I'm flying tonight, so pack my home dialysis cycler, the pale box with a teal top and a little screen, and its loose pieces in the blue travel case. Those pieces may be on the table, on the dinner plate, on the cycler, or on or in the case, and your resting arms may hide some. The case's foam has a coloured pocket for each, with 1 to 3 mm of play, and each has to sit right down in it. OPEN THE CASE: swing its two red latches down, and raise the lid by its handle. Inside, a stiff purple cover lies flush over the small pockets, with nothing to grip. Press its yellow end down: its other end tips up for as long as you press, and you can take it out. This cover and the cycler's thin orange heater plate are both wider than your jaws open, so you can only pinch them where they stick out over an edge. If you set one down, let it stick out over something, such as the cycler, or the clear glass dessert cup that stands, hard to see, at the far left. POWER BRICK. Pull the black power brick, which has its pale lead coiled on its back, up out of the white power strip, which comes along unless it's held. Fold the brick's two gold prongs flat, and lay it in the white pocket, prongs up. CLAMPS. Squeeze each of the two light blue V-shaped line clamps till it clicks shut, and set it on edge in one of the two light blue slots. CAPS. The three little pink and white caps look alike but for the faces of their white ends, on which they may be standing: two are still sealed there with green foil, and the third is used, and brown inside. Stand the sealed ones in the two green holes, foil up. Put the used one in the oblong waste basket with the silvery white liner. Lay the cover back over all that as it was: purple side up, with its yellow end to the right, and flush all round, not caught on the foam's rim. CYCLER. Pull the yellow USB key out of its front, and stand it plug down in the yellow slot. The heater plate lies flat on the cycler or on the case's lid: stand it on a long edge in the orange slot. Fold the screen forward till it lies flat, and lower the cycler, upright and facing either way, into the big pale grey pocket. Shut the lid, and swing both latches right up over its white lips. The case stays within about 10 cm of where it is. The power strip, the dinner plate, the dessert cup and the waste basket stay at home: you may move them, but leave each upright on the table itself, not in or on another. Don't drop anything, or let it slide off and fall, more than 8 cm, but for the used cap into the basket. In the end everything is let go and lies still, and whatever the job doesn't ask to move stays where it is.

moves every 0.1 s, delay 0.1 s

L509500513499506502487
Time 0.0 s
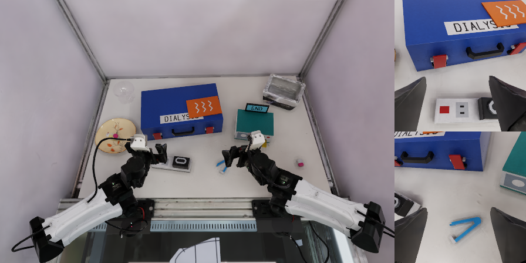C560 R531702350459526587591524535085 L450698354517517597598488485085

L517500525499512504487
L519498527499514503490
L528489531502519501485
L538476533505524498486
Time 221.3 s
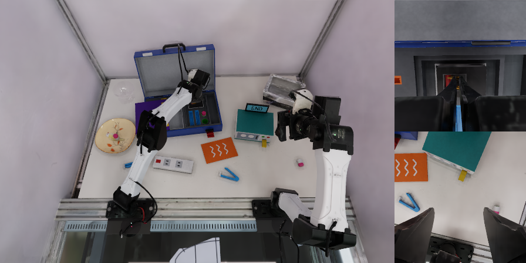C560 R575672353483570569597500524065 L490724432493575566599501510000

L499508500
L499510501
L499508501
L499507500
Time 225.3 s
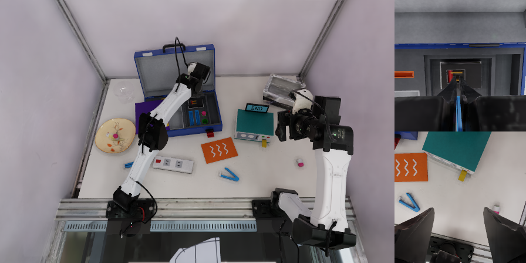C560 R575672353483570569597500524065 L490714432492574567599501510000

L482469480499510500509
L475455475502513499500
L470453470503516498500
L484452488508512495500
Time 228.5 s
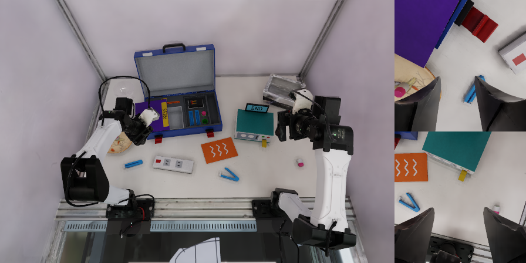C560 R575672353483570569597500524065 L431715370527591531564507423044

L486505469497517499500
L486507468496518499500
L482510463495518499500
L487506469496515499500
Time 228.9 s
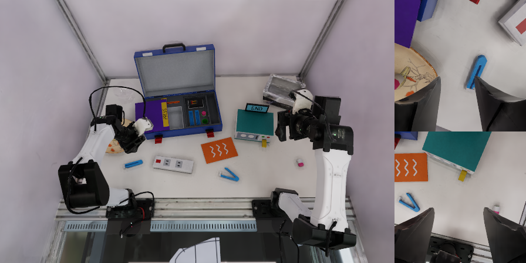C560 R575672353483570569597500524065 L423718362529593524553505416044

L491504473497515499500
L495504476497514498500
L494504477497513498500
L496503478497511497500
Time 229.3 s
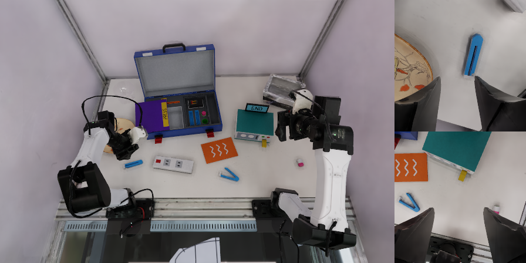C560 R575672353483570569597500524065 L416721354529594517542503409044

L499502481498510497500
L501501483498508497500
L502500485498507497500
L502500485498506497500
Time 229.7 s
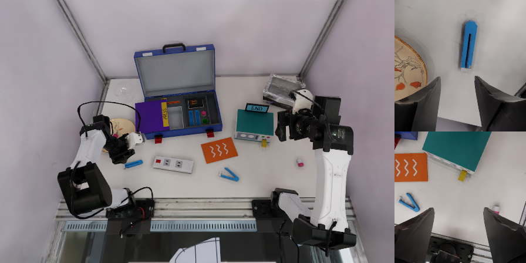C560 R575672353483570569597500524065 L413722351529595513535502406044

L502501485497505497500
L502501484497504497500
L503500487497503496500
L504499489498502496500
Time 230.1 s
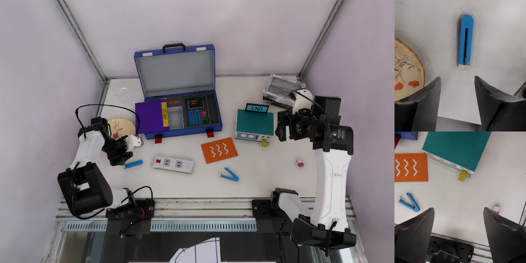C560 R575672353483570569597500524065 L411723349530595512531502405044

L506498491498502496500
L508498491498501496500
L508498491497501496500
L508498491497501496500
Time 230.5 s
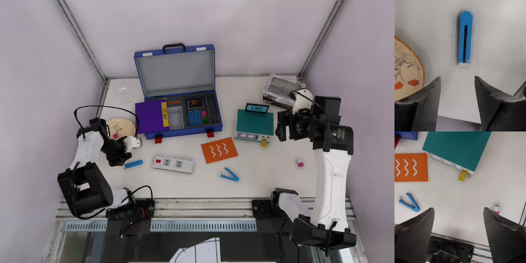C560 R575672353483570569597500524065 L410723349530595512530502405044

L507498493498500497500
L506498495
L504498498
L503500499
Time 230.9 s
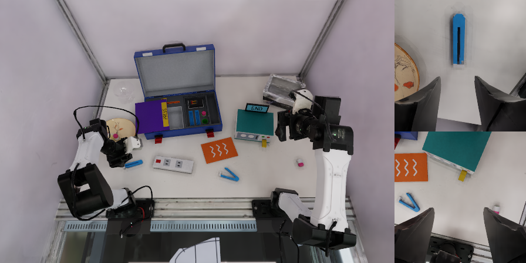C560 R575672353483570569597500524065 L412723347532594510529500404044

hold
hold
hold
L501506501500500500500
L502511502499501500500
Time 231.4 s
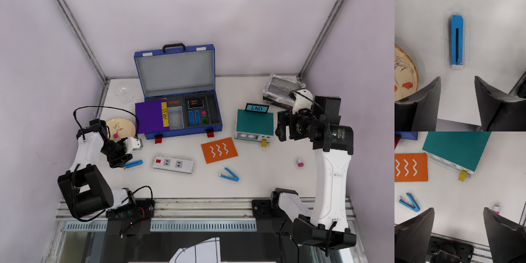C560 R575672353483570569597500524065 L412723346533594510530500404044

L502514502
L501515506
L500516508
L500516509503501501500
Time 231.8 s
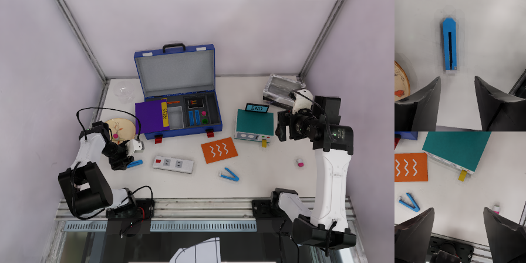C560 R575672353483570569597500524065 L413727344534594506529496404044

L500516510503501501500
L500516510504501501500
L500515511504501501500
L500513510504501501500
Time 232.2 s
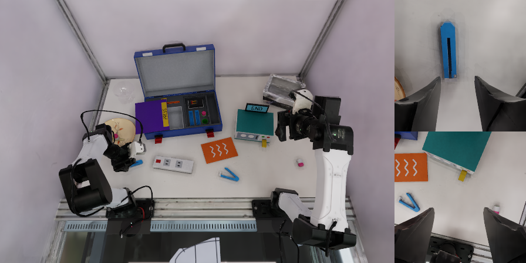C560 R575672353483570569597500524065 L414731344534594506528496404044

L499511511503501501500
L499510510503501501500
L500510509503500501500
L500511508503500501500
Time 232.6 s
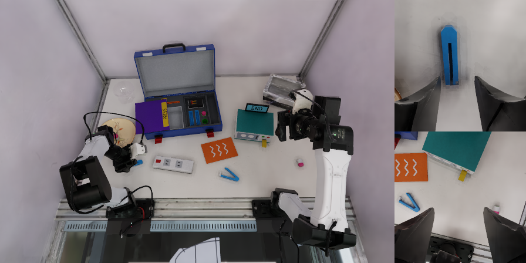C560 R575672353483570569597500524065 L414735345534594506527496404044

L500508508503500501500
L499505509
L499503509
L499502508
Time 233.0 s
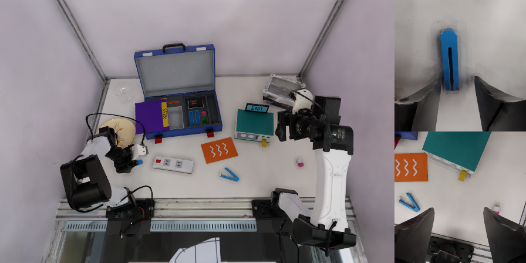C560 R575672353483570569597500524065 L415737345534594507527497404044

L499502506
L499501506
L499501505
L500501503
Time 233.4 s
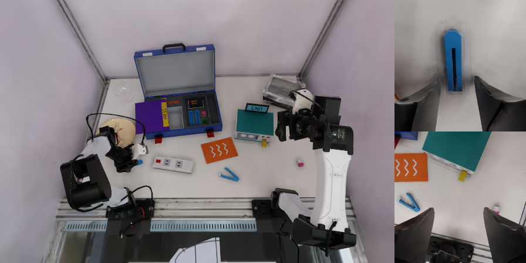C560 R575672353483570569597500524065 L415737346533594508527498404044

L500500502
hold
hold
hold
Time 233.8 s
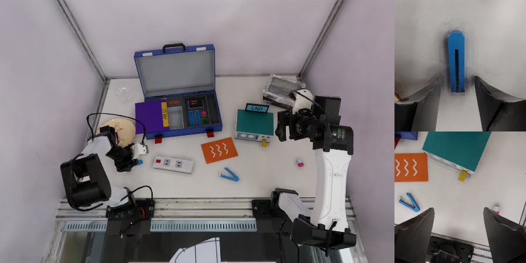C560 R575672353483570569597500524065 L415737347533594508527499404044

hold
L500500500500500500460
L500500500500500500460
L500500499500500500471
L499500499500500500486
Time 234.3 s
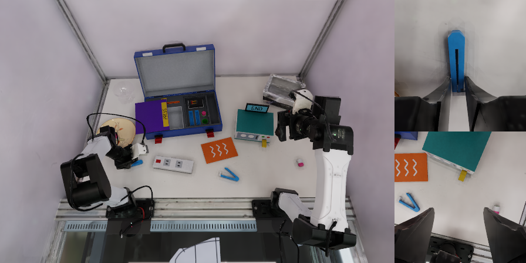C560 R575672353483570569597500524065 L415737347533594508527499404016

L499500500500500500486
L499500500500500500486
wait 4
R485501501497495503492 L502489500
R470503503495490505492 L503479500501502500490
R458504504492487506494 L504470501
R454503504491487507492 L513465506507505500490
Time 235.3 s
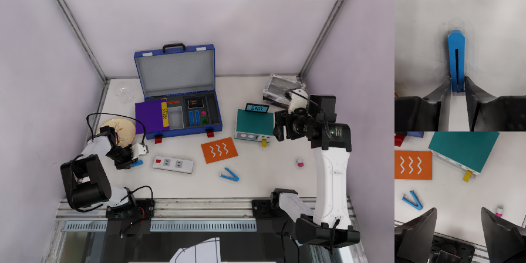C560 R572673354479571567596501529059 L415737347533594508527499404016

R455499503492489508492 L522466509510508499490
R458499502492491508494 L528471507511509498490
R457497501493490509491 L531473507512509497490
R455496502492489509491 L531475508512508497490
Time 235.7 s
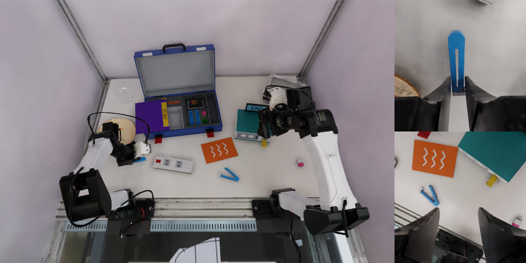C560 R556676356464577553589511544050 L421728348534593514517509402016

R454497503492489510494 L531476509512508497490
R452497503492488510491 L532477510513508497490
R451496502492487511492 L532477512514508496490
R452494503493487511494 L531477514515508496490
